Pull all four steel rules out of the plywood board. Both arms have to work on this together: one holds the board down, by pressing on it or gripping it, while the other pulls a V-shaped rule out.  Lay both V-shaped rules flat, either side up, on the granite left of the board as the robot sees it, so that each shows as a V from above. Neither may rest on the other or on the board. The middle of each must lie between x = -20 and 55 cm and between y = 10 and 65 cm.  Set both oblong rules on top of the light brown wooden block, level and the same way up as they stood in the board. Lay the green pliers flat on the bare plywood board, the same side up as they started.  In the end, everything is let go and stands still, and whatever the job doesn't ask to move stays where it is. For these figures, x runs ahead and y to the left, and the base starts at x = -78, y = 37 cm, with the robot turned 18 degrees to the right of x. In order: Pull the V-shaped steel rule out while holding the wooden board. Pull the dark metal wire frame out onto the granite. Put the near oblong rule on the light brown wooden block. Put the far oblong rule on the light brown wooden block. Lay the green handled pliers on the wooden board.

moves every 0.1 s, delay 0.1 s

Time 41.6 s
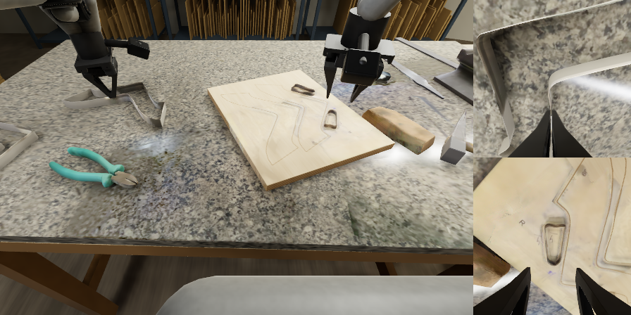C546 R548561351500600501405500531040e593496279 L425574373500600500534500406003e437505284

L500500500500500500517
hold
hold
hold
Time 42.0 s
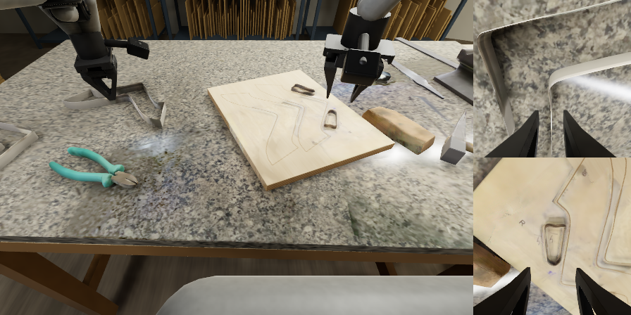C546 R548561351500600501405500531040e593496279 L425574373499600500535500406022e437504284

hold
L500484500
L501467500
L510462496500505500500
L519463495501509500500
L537482485499518500500
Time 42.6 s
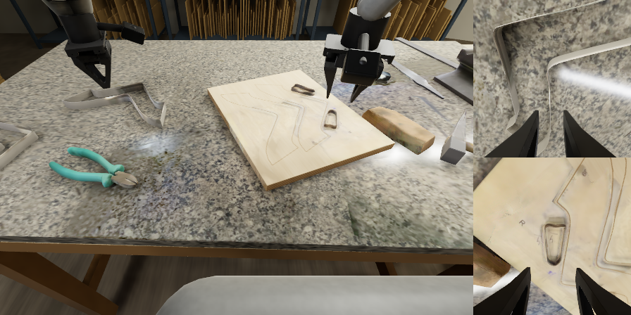C546 R548561351500600501405500531040e593496279 L427564372500600500532500405022e438501282

L546494477499524500500
L553500474499528500494
L552498476500527500494
L552498477501527500493
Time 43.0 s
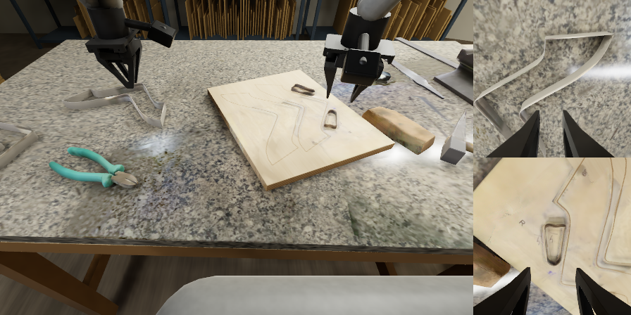C546 R548561351500600501405500531040e593496279 L448562363499600499494499400016e436496274

L553499476500527500500
L552500475500528500500
L552500476500528500500
L551500476500527500500
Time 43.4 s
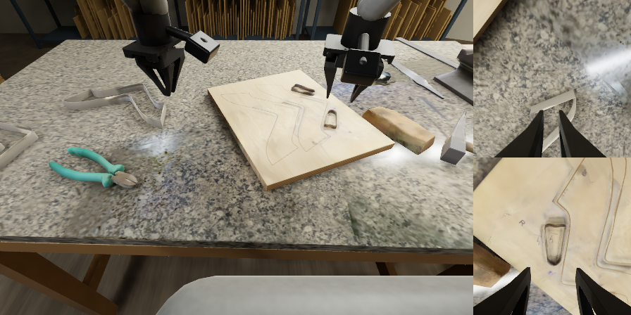C546 R548561351500600501405500531040e593496279 L468562355500600499460499408013e437494271

L553501476500527501500
L556500477501529501494
L558500477501530500494
L556499477500528500500
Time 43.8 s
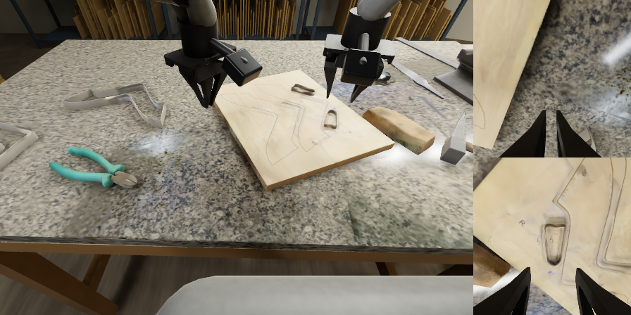C546 R548561351500600501405500531040e593496279 L488562345500600499429499430006e439492271

L554501477500527501500
L543507482500522501496
L531513486500516500500
L516519493500508500500
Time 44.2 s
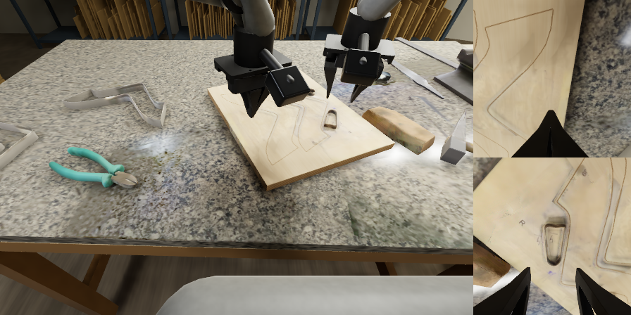C546 R548561351500600501405500531040e593496279 L506563338500600500410500456000e443492276

L508523496500504500500
L503524497
L501522497e497510509
L501516497e497509507
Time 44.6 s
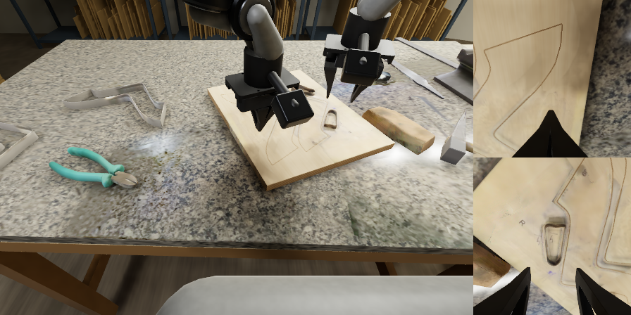C546 R548561351500600501405500531040e593496279 L509570337500600501408500461000e444493279

L500513496
L500509498
L499510498
L498507498
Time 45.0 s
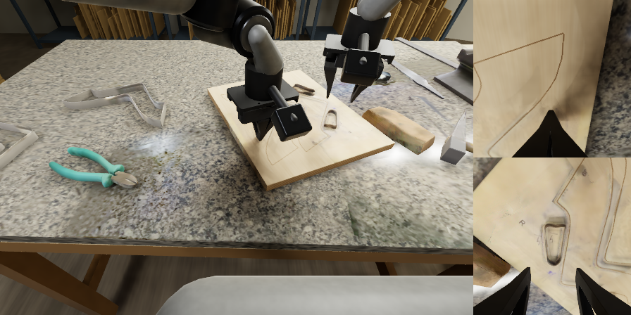C546 R548561351500600501405500531040e593496279 L510574336500600501408501461000e444495281

L498507498
L497506498
L498507498
L498507498
L498506498
L497506498
L497507498
R499517500499501500500 L498506498
R498533501499502499500 L498506498
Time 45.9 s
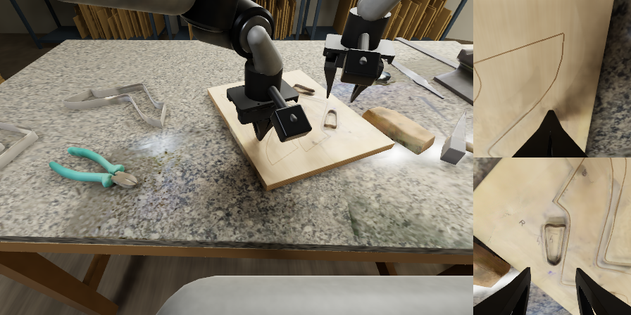C546 R548562351499600501405499531040e593497279 L510574336501600501408501461000e443495280

R499537500 L498507498
R499531498 L498506498
R499516499 L497506498
R500509500 L497506498
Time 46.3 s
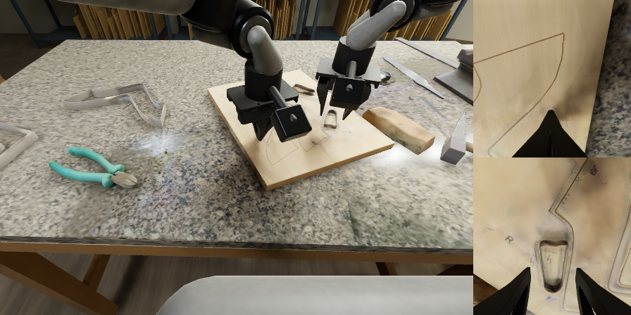C546 R548573352500600500405500533040e593499281 L510574336501600501408501461000e443495280

R500506499499500500475 L498507498
R500504500499500500475 L498507498
R500503500500500500486 L498506498
R500503499500500500494 L498506498
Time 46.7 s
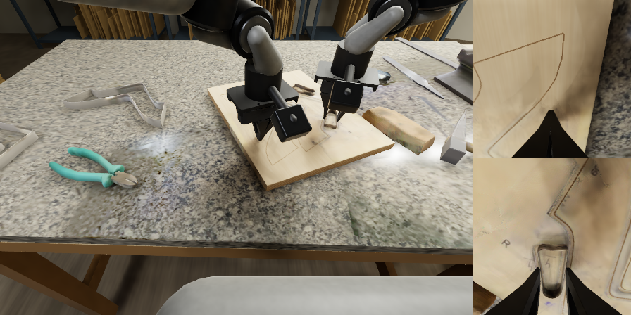C546 R548574352500600500405500533022e593499281 L510574336501600501408501461000e443495280

R500503499500500500494 L498506498
R501503500500500500494 L497506498
R501500500500500500504 L497506499
R501497500 L498506498
R501492500 L498506498
R501488500 L497506498
R500482500 L497506498
R499477499 L498506498
R498466500 L498507498
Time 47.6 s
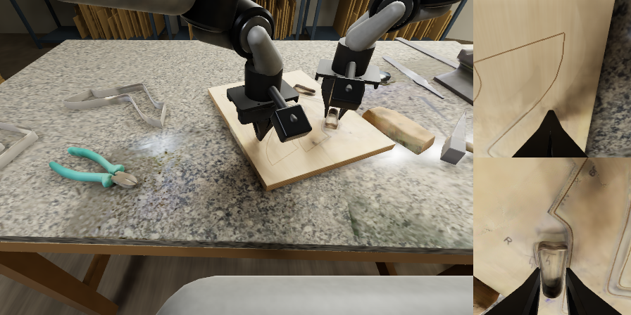C546 R548570351500600499405500532022e593499281 L510574336501600501408501461000e443495280

R500462501 L497506499
R508464500501502499500 L497506499
R513469497501503499500 L497506499
R528479490501505500500 L498507498
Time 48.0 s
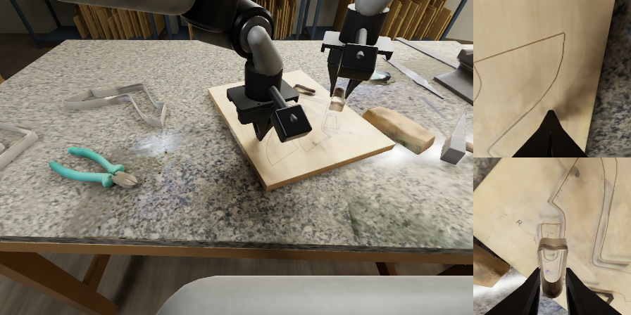C546 R548559351500600499406501533022e593496278 L510574336501600501408501461000e443495280

R540485486501508500500 L498506498
R551491482501511500500 L497507498
R552495479500510499500 L497506499
R551495478500510500500 L497506499
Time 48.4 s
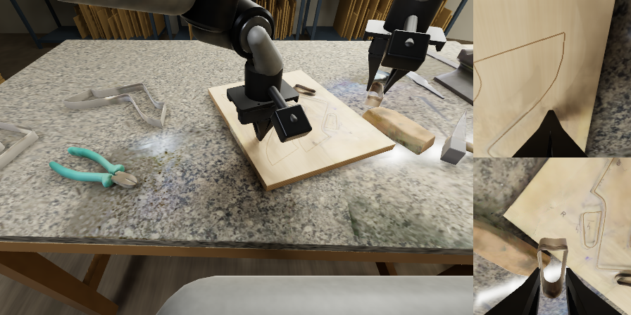C546 R564555346500600500410500544022e598494268 L510574336501600501408501461000e443495280

R550495479501510500500 L497506498
R540502482501508500500 L497506498
R531508487501506499500 L497506498
R515506493 L497507498
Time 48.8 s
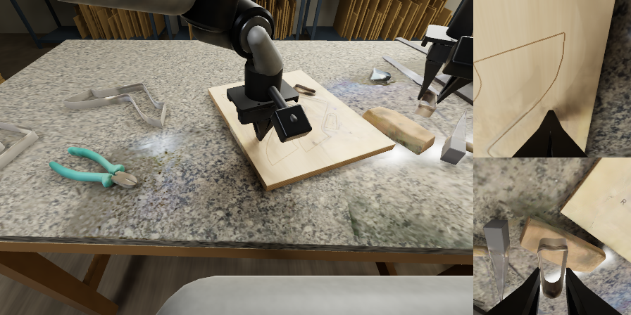C546 R581556339500600500416500555022e603495258 L510574336501600501408501461000e443495280

R504501497 L497506498
L497506498
R500498500 L498507498
R501497500 L498507498
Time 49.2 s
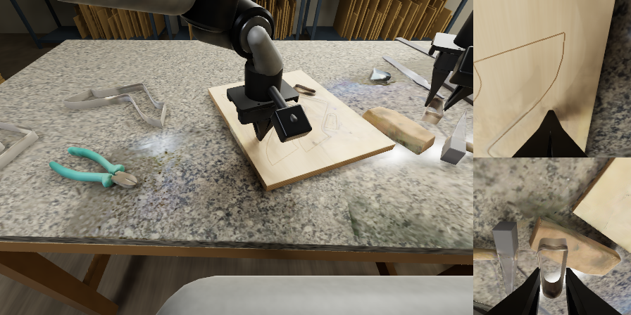C546 R584557338500600500417501556022e604495256 L510574336501600501408501461000e443495280

R501498500 L497506499
R501498500 L497506499
L497506498
L497507498
L497506498
L497506499
L497506498
R500513502500496501500 L497506498
R501526505500492501500 L497506498
R501530504499495501500 L497507498
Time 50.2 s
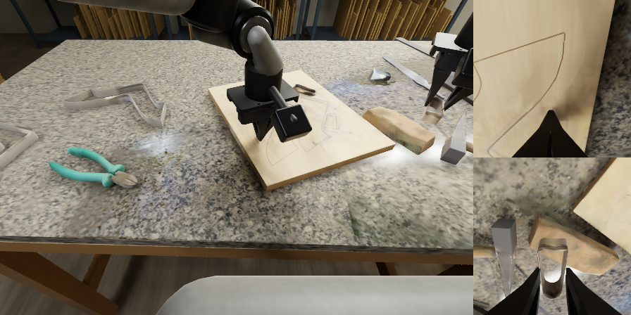C546 R584559338500600501415499552022e604495256 L510574336501600501408501461000e443495280

R499525501 L498507498
R498514500 L498506498
R499509500 L497506499
R499506500 L497506498
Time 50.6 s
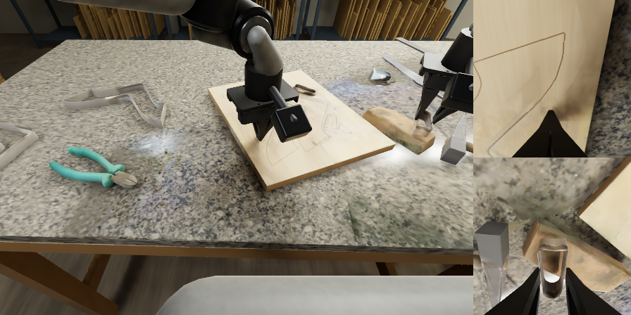C546 R584566339499600501413499549022e605497259 L510574336501600501408501461000e443495280

R500505500 L497506498
R499504500 L497506499
R499504500 L497506498
R499504500 L497507498
R499504500 L497506499
R499503500 L497506499
L497506498
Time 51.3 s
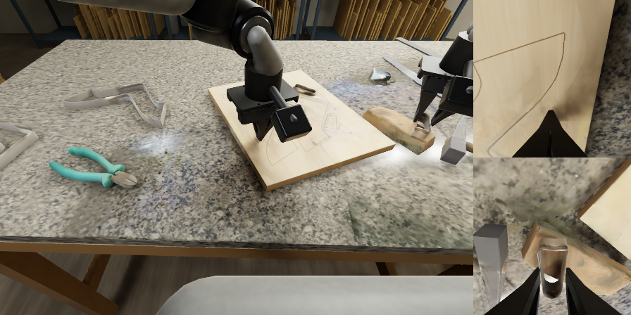C546 R584567339499600501413499550022e605497259 L510574336501600501408501461000e443495280

L497506498
L497506499
L498507498
R500500500500500500514 L497506498
R500500500500500500513 L497506498
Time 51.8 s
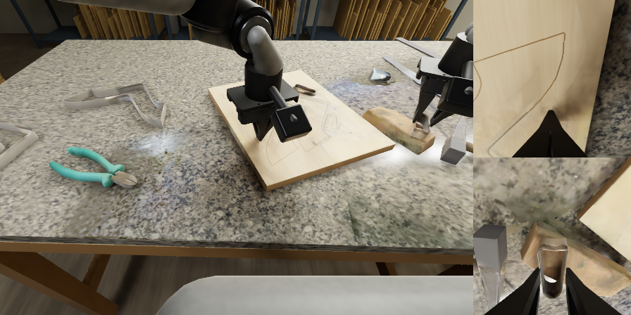C546 R584567339499600501413499550024e605497259 L510574336501600501408501461000e443495280

R500500500500500500509 L497506499
L497507498
L497506498
L497506498
R499484501 L497506498
R499468501 L498506498
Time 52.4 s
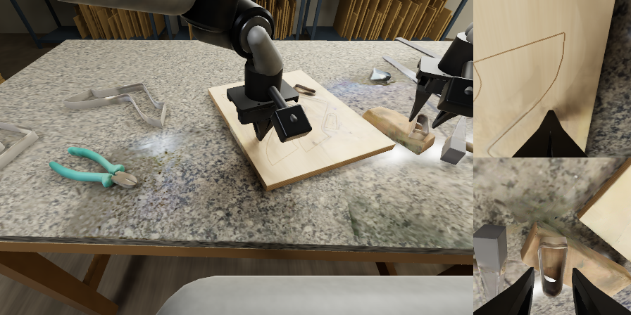C546 R584567339499600500413499550034e604497259 L510574336501600501408501461000e443495280

R487466512500500500506 L498507498
R477471524502500500506 L497506498
R461488534500500499512 L497506499
R455496540500501499509 L497507498
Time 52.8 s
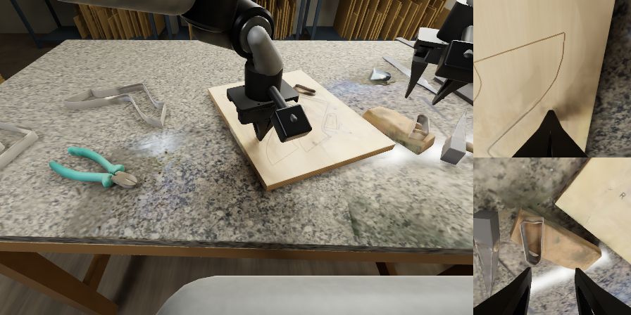C546 R578556345499600501414499550041e601496264 L510574336501600501408501461000e443495280

R451501542499501500514 L497507498
R451502541499501500509 L497506499
R452501542499502500514 L497506498
R452502541499501500509 L497506498
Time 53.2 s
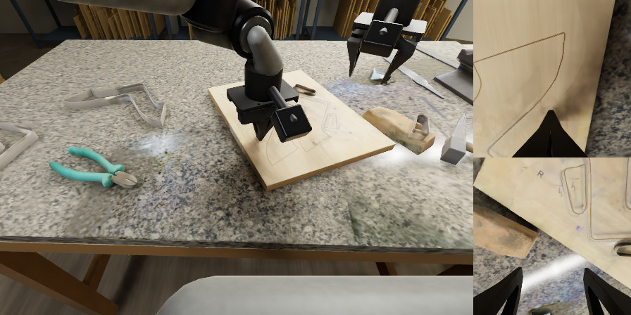C546 R557556364500600501415499553059e590498283 L510574336501600501408501461000e443495280

R453503540498501500514 L497507498
R455504538498501499509 L497507498
R467513526499500500507 L497506498
R477521515e474509516 L497506498
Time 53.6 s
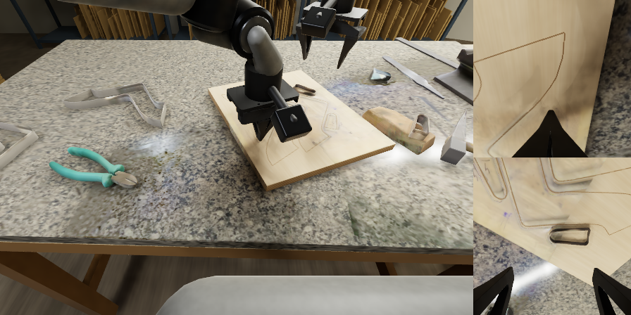C546 R542556378500600501416499555072e578503296 L510574336501600501408501461000e443495280

R494515507e485503507 L497507498
R498503502 L498507498
R498495500 L497507498
R498495500 L497506499
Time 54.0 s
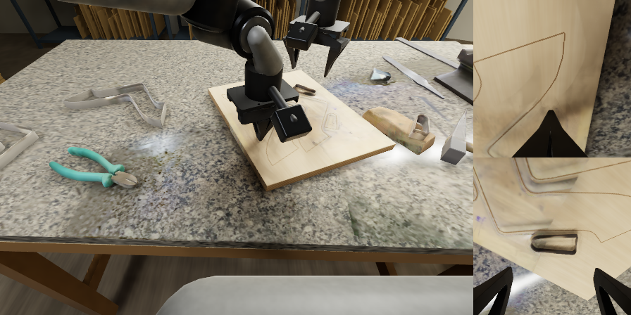C546 R540562381501600500417501556073e572505300 L510574336501600501408501461000e443495280

R499495500 L497506499
R499495500 L497506498
R499497500 L497507498
L497506499
L497506499
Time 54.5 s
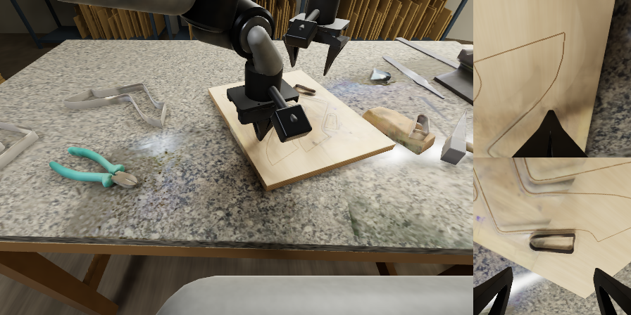C546 R539561381500600500417500555073e572505299 L510574336501600501408501461000e443495280

L497506498
R500516498500501500500 L497506498
R500533497 L497507498
R501536497 L497506499
R503530498 L497506498
R503518499 L497507498
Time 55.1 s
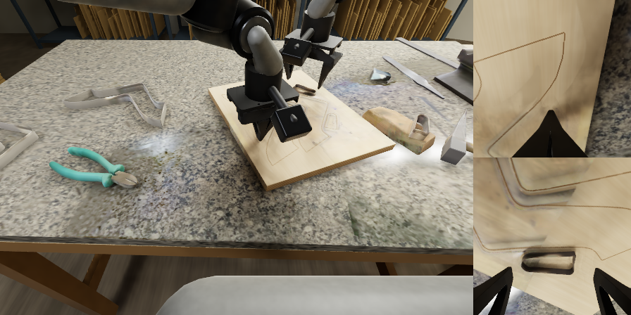C546 R538571380499600501417499555073e573507300 L510574336501600501408501461000e443495280

R503511499 L497506499
R503506500500501499476 L497506498
R503506500500501499476 L497506498
R503505500499501498487 L497506499
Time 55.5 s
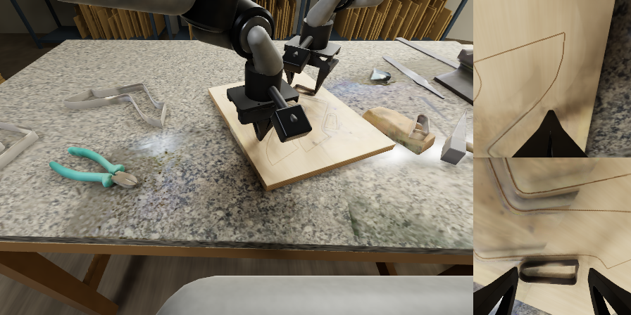C546 R538572380499600501417498556055e574507300 L510574336501600501408501461000e443495280

R502505500 L497506498
R502505499 L497506498
R500505498 L497507498
R501501500 L497506499
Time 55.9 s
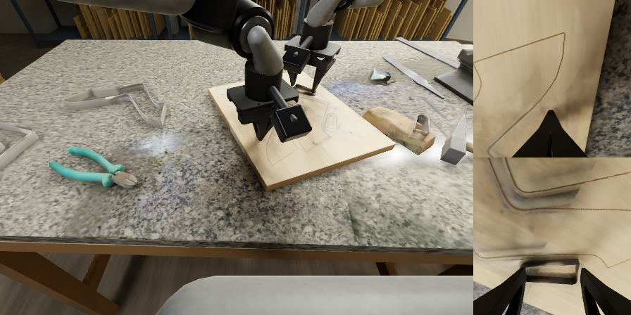C546 R538572380499600501417498556049e574507300 L510574336501600501408501461000e443495280

R502498500 L497506498
R500494499 L497506498
R500490499 L497506498
R500483500 L497507498
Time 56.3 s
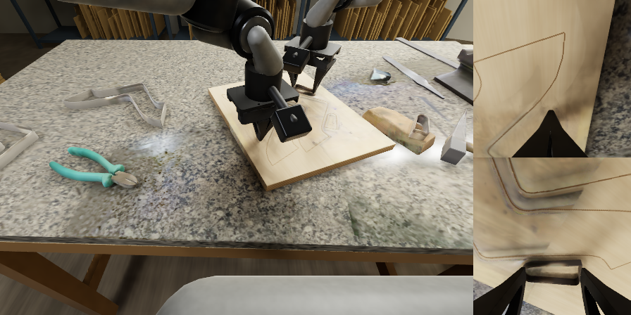C546 R539572379501600500417501556049e573507300 L510574336501600501408501461000e443495280

R498478500 L497506498
R498471501e492487495 L497506498
R499469501e490487495 L497506498
R498478500 L497507498
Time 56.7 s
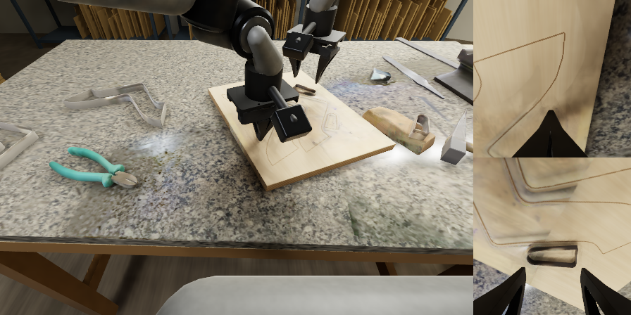C546 R539565380500600499418501557049e572505299 L510574336501600501408501461000e443495280

R496490499 L497507498
R497497499 L497506498
R498497499 L497506498
R498497499 L497506498
R498498500 L497507498
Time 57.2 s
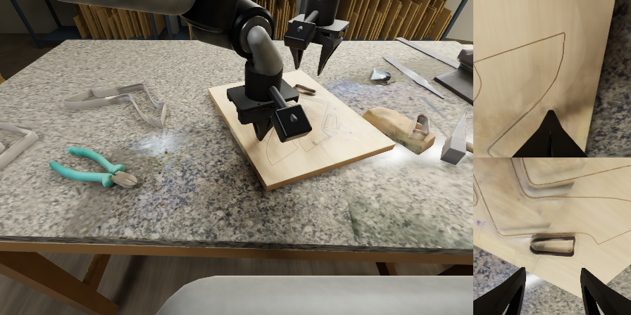C546 R539561380501600500417501556049e571503298 L510574336501600501408501461000e443495280

R499498500 L497507498
L497506498
L497506498
L497506498
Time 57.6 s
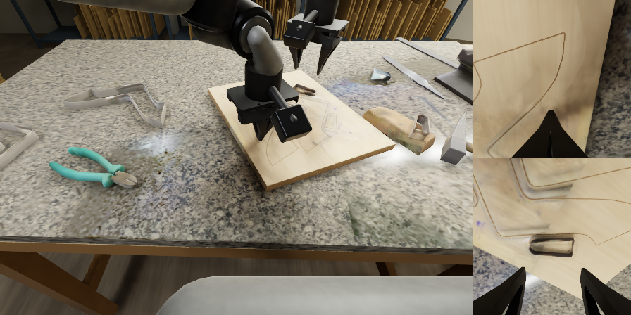C546 R539561380501600500417500556049e571503298 L510574336501600501408501461000e443495280

L498506498
L498506498
R501510500500500501525 L497506498
R501520500501500501525 L497506498
R503527501501500501515 L497506499
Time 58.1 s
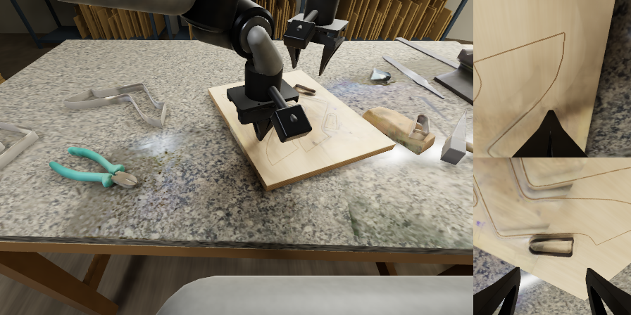C546 R538562380500600500417500556066e571503298 L510574336501600501408501461000e443495280

R503529500 L497506498
R503525501 L497506498
R502522501 L497506499
R502515501 L497507498
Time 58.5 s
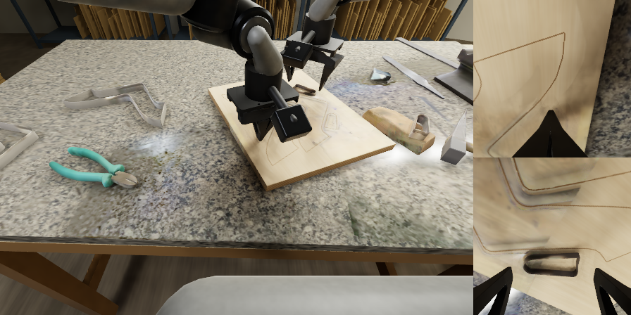C546 R539570380499600501417499555074e572506299 L510574336501600501408501461000e443495280

R501510500 L497507498
R500506500500500500472 L497506499
R501505500500500500472 L497506498
R501505501500501499484 L497506498
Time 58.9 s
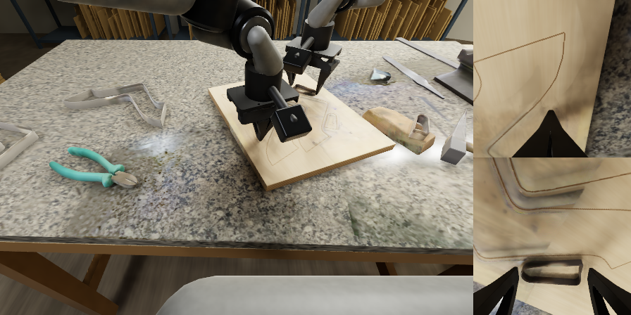C546 R539573380499600500417499556059e572506300 L510574336501600502408501461000e443495280

R500505501500501500491 L497506498
R501505501500501500491 L497506498
R501504501500501500491 L497506498
R501504501 L497506498
R501504501 L498506498
R501504501 L498507498
R501504501 L497507498
R501504501 L497506498
R501504501 L497506498
R501504501 L497506498
R501504501 L497506498
R501505501500501500514 L498507498
R501506501500501500506 L498506498
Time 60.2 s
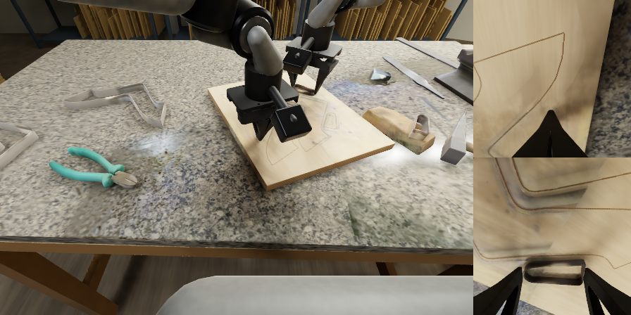C546 R539573380499600501417499556057e572507300 L510574336501600502408501461000e443495280

R501507500 L497506498
R500505500 L497506498
R500502500 L497506498
L497506498
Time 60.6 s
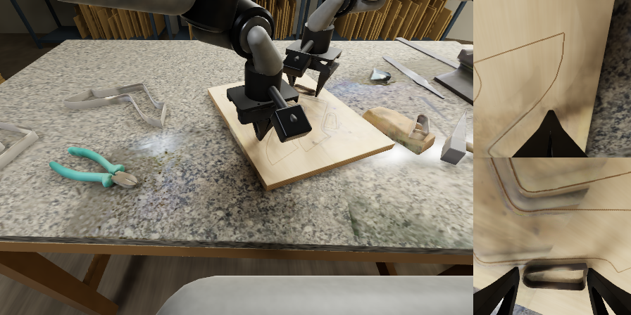C546 R539574380499600500417499556061e572507300 L510574336501600502408501461000e443495280

R500502500500500500485 L498506498
R500502500500499500485 L497506498
R500502500500499499490 L497506498
R501502500500500499491 L497506498
R501502500500500499491 L497506498
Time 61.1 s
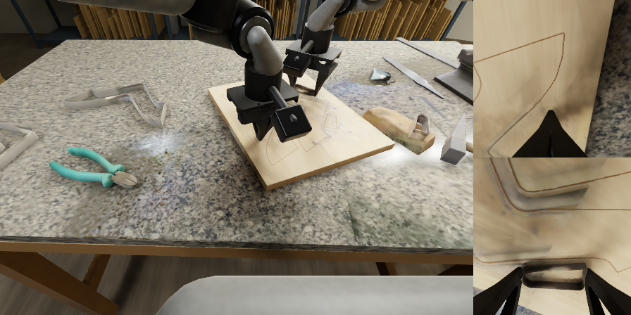C546 R539574380499600500417499556056e572507300 L510574336501600502408501461000e443495280

R501499500 L498506498
R501495500 L498506498
R500491500 L497506498
R500487500 L497506498
R500481500 L497506498
R499475500 L497507498
R497468500 L497506498
R498468500 L497506498
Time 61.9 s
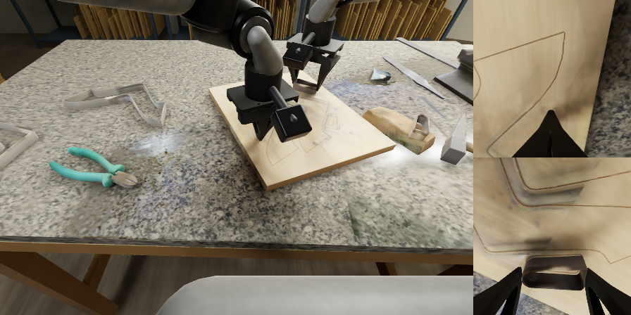C546 R539568379500600500417500556056e572505299 L510574336501600502408501461000e443495280

R500480500 L497506498
R499489501 L497506498
R499496500 L497506498
R499496500 L497506498
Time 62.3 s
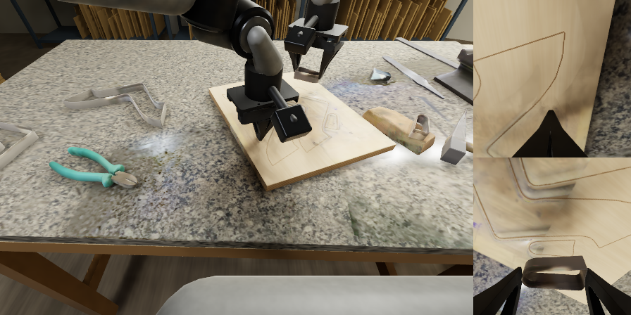C546 R539563380500600501417500556056e571504298 L510574336501600502408501461000e443495280

R499497499 L497506498
R499497499 L497506498
R499497500 L497506498
R499497500 L497506498
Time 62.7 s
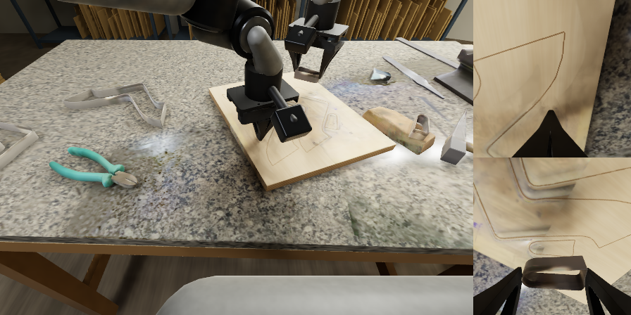C546 R539563380500600500417500556056e571504298 L510574336501600502408501461000e443495280

R500498500 L497506498
L497506498
L497506498
L497506498
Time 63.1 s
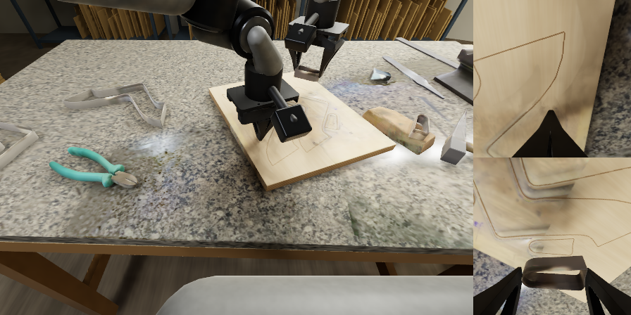C546 R539562380500600500417500556056e572503298 L510574336501600502408501461000e443495280

L497506498
R509499493500501500490 L497489498
R517499485500503500490 L497472498
R526497482501514500490 L495463497499499501500
R527495484501524501490 L491461501501497501500
R525493483501527501490 L472474494500491501514
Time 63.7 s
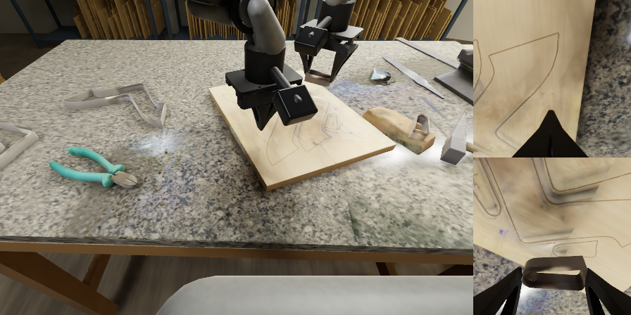C546 R546562374500600499424501565056e577499292 L509566335501600499408500461000e442493276

R523494483501527500490 L456482489500485501512
R524495483501527500490 L441491484500480501525
R524495483502527500490 L437497482500479501515
R524495483502527500490 L435499482500478501521
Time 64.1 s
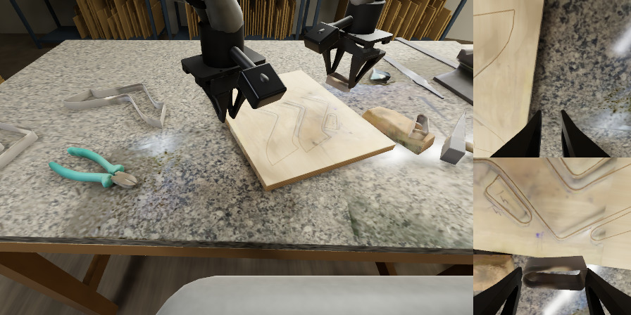C546 R555561366500600499454501589056e583493282 L492560331500600500418500442021e435491262

R524496483501527500490 L436498482500478501514
R523496483501527500490 L437498481500478500522
R524497483501527500490 L437498481500478500515
R524496482501527500490 L437499481499479501522
